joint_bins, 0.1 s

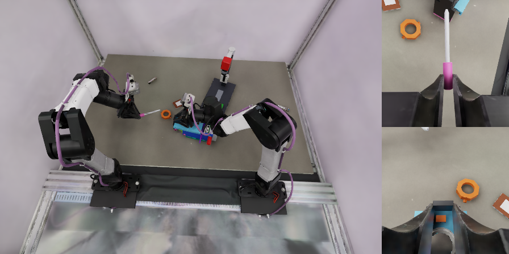R joints 42 107 44 48 -34 -10, 286 71 92, 21 95 -22, 98 -22 0, 26. L joints 9 86 65 -70 53 77, 257 230 153, 11 -79 -60, -94 -28 20, 13. Camera -192 -1 869, 49 1 -87, 4 -100 2

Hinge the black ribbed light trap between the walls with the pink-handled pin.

128 128 128 127 128 128 35 128 128 128 128 128 128 0
